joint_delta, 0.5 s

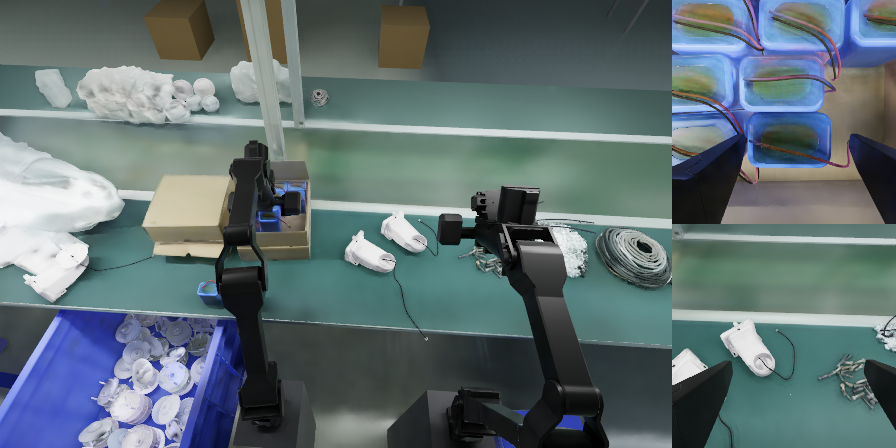R joints 1 69 74 -43 -1 -1, 352 -212 302, 79 2 -61, 4 -100 1, 86. L joints 9 118 112 -66 2 4, 463 284 155, 30 1 -95, 7 -100 1, 68. Camera -123 65 876, 61 3 -79, 6 -100 1

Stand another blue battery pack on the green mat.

L486489461533498487499
